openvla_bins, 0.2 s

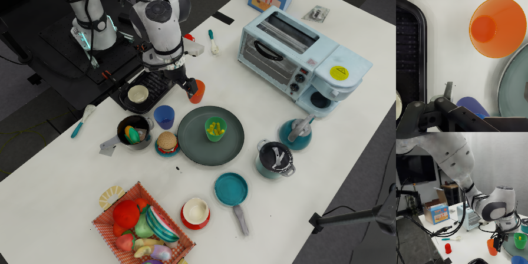R -63 -147 936, 10 45 88, 84 44 -32, 87. Camera 880, 1 -45 -89

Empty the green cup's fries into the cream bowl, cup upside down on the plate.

147 137 122 105 111 133 255
